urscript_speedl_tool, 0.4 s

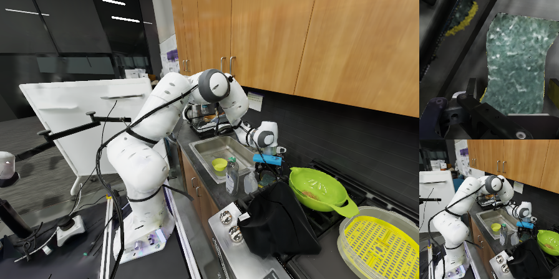R 315 625 629, 3 96 -27, -82 18 54, 86. Camera 760, -2 47 88, 100 4 0

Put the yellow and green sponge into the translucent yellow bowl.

speedl(in_tool([0.000, 0.001, -0.002, -0.01, 0.01, -0.01]), a=5)
rq_move(170)
